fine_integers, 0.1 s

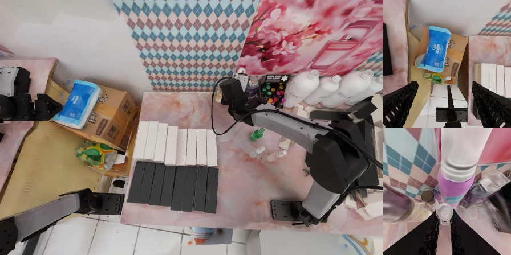R 482 -163 99, 79 -12 -60, -14 -99 1, 18. L 274 445 314, 49 1 -87, 1 -100 0, 94. Camera 67 -3 705, 36 3 -93, 3 -100 -2
48192,-16316,9932,27330,-1886,13722,1795,27381,44481,31399,-30372,-182,-7922,9400

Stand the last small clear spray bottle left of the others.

48368,-16197,14777,27295,-1960,13924,895,27374,44461,31420,-30378,-174,-7934,9400
